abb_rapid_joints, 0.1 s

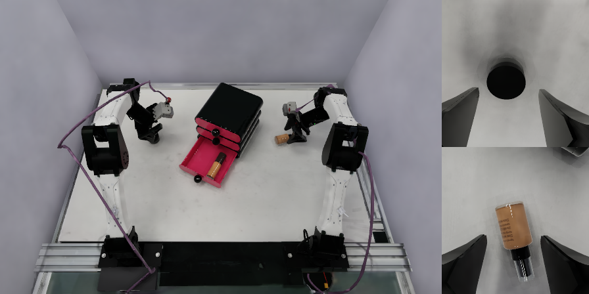R joints -7 143 124 -83 -48 -104, 459 -261 54, -3 76 -65, 100 4 -1, 59. L joints 2 134 116 -69 24 77, 464 292 61, 8 -40 -91, -97 -25 2, 71. Camera -147 7 965, 51 0 -86, 0 -100 0
T_ROB_R: MoveAbsJ [-7.3,143.2,124.3,-83.0,-47.8,-104.3], vmax, fine, tool0;
T_ROB_R: g_MoveTo 59.4;
T_ROB_L: MoveAbsJ [2.3,133.9,115.9,-68.7,24.4,76.9], vmax, fine, tool0;
T_ROB_L: g_MoveTo 70.6;

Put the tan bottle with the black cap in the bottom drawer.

T_ROB_R: MoveAbsJ [-7.2,144.5,122.2,-79.4,-47.7,-104.6], vmax, fine, tool0;
T_ROB_R: g_MoveTo 59.6;
T_ROB_L: g_MoveTo 71.2;
